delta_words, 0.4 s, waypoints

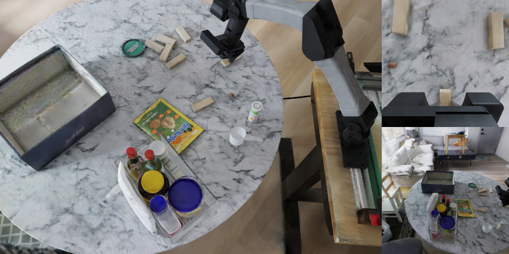R 136 885 733, -24 96 -16, -58 -1 81, 21. Camera 905, -1 89 46, 100 1 0

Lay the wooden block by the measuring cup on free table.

R right 1 down 2 away 1 tipnear 1 tipleft 1 close 5
